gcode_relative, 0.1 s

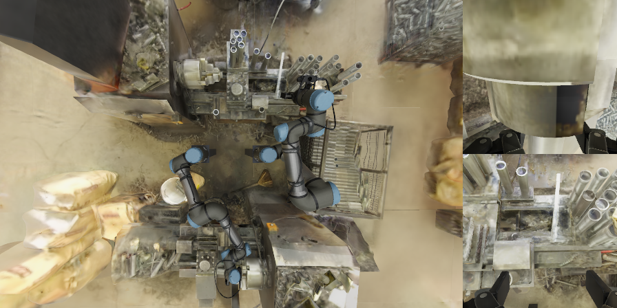R 372 -351 1329, 46 -3 -89, -2 -100 2, 87. L -1005 42 1044, -65 20 -73, -74 3 67, 58. Camera 51 10 2105, -4 -1 -100, 0 -100 1

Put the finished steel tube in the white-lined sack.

T2 G91 G1 X0.1 Y-0.1 Z0.5 A0.0 B0.0 C0.0 S58.2
